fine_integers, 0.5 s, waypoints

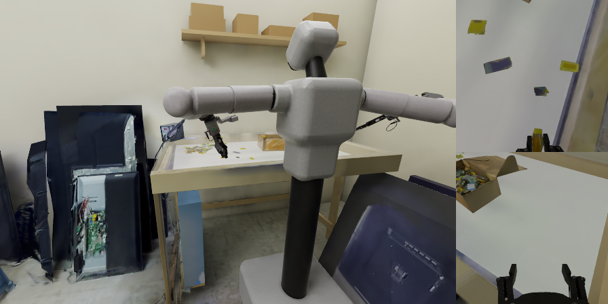R 257 -531 146, 71 39 -58, 48 -88 0, 70. L 280 303 24, 13 -36 -92, -93 -37 2, 18. Camera -667 509 314, 94 -22 -27, -23 -97 0
25719,-53136,14586,-25270,-6527,-12988,7035,28032,30340,2446,23815,-16042,4607,1795

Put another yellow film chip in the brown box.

25719,-53136,14586,-25270,-6527,-12989,7040,33544,20042,7744,22063,-17286,4748,0
